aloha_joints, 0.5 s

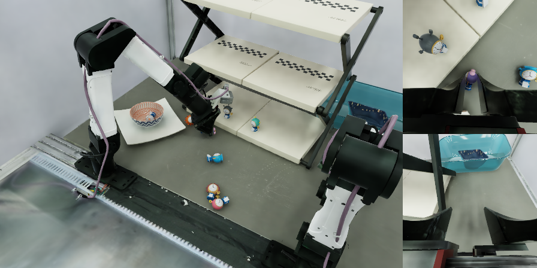R joints -3 79 7 60 -4 4, 333 -311 77, 97 1 -23, -1 -100 -9, 86. L joints -23 96 46 -2 20 25, 324 123 21, 38 -54 -75, -81 -59 1, 28. Camera -395 -261 700, 65 38 -65, 51 -86 0
[-0.398, 1.677, 0.795, -0.035, 0.354, 0.435, 0.33, -0.054, 1.379, 0.121, 1.048, -0.065, 0.076, 1.00]

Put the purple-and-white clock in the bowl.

[-0.346, 1.315, 0.697, -0.279, 0.191, 0.241, 0.13, -0.054, 1.379, 0.121, 1.048, -0.065, 0.076, 1.00]
